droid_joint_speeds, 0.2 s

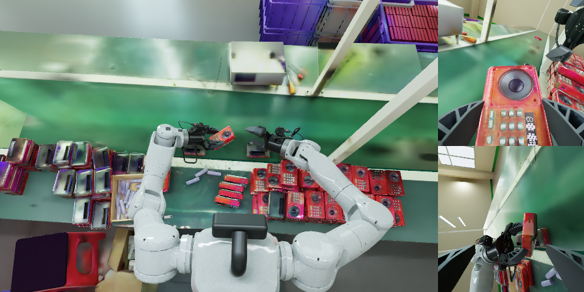R joints -46 -33 21 -91 142 27 3, 487 -65 224, 44 84 -32, -11 -30 -95, 88. L joints 60 -69 -68 -56 -18 17 -69, 511 57 140, 23 -91 -35, -87 -35 35, 72. Camera -10 50 1315, 38 1 -93, 6 -100 1

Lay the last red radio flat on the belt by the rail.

[-0.07, -0.47, 0.01, 0.54, -1.11, 0.03, 1.41, 0.00, 0.42, 0.08, -0.62, -0.36, -0.78, 0.65, -0.24, 0.65]
